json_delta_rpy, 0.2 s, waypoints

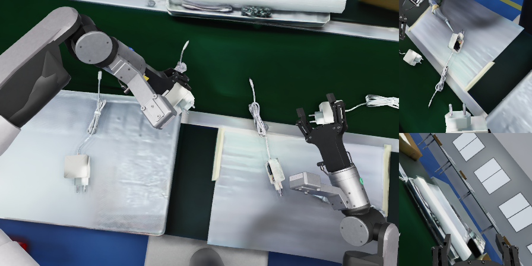R 437 -159 253, 91 42 2, 23 -55 80, 70. L 429 141 220, -3 -51 -86, -70 62 -34, 59. Camera 193 56 981, 21 3 -98, 13 -99 0

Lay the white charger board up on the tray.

{"right": {"position": {"x": -13.8, "y": 89.5, "z": 42.7}, "rotation": {"roll": -20.3, "pitch": -19.6, "yaw": 16.9}}, "left": {"position": {"x": 40.8, "y": -54.7, "z": 70.4}, "rotation": {"roll": -19.0, "pitch": 15.9, "yaw": 15.2}, "grip": 0.27}}
